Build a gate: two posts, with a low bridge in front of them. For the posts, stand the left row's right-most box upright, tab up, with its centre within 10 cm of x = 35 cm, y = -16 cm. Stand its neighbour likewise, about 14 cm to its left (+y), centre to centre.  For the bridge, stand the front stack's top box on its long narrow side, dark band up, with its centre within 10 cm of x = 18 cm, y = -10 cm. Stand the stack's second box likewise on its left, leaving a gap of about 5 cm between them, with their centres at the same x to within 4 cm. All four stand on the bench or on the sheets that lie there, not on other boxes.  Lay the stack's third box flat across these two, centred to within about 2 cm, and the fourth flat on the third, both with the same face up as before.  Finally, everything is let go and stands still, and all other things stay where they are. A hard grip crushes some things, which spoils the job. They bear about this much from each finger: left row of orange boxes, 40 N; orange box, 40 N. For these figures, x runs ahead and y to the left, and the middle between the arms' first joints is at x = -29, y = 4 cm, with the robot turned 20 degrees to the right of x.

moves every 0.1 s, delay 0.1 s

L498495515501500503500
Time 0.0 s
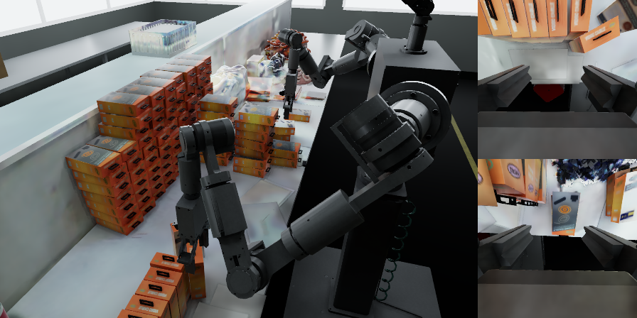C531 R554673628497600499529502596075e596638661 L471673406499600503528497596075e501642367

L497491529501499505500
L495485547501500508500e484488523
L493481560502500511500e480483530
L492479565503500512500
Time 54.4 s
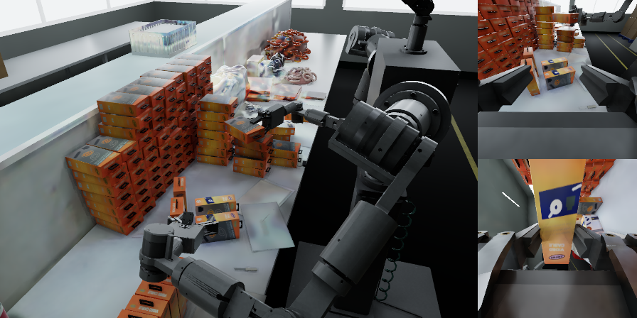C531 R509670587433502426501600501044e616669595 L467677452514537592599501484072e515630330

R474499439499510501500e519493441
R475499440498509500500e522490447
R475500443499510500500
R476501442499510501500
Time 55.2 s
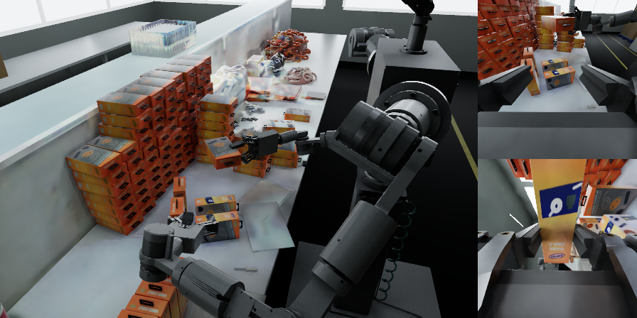C531 R488673537414499449499600500044e635664563 L467677452514537592599501484072e515630330

R488535450499508499500e498502501
R491535453498506499500e491503502
R493534457498504499500
R495524471498503499500
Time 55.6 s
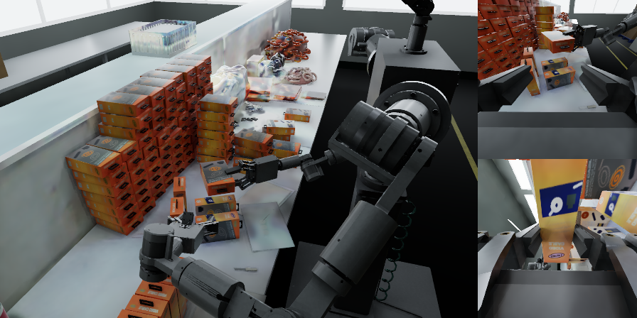C531 R484688515410499457499600501044e634664561 L467677452514537592599501484072e515630330

R496516483497503499500
R498507491
R499502498
hold
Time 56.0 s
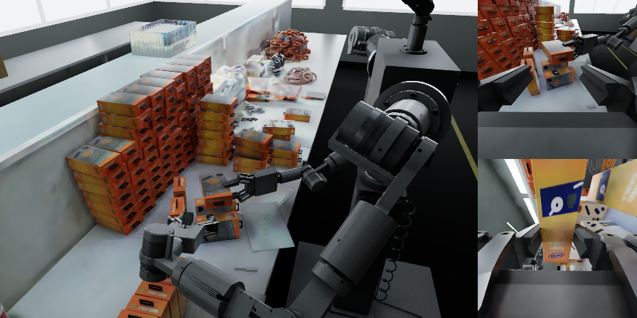C531 R483694508408499460500600499044e630664561 L467677452514537592599501484072e515630330

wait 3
R501504498
R502509496
R501517497
R500523499
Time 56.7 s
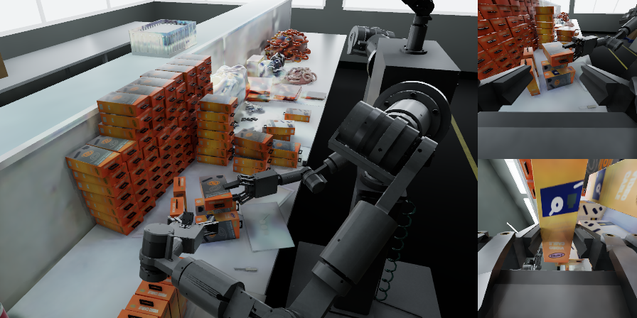C531 R483697507408499460499600500044e628664561 L467677452514537592599501484072e515630330

R499519500
R500516499
R500511500
R500509500
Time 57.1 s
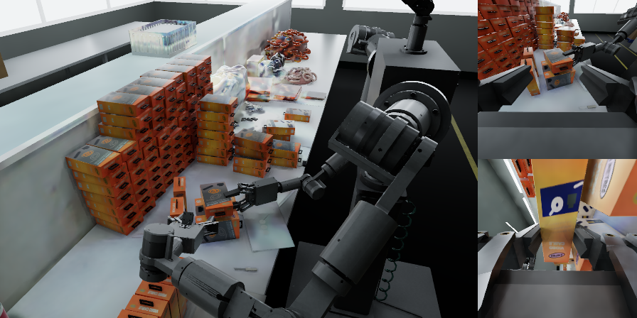C531 R483705506408499460500600499044e623664561 L467677452514537592599501484072e515630330

R499505500
hold
hold
hold
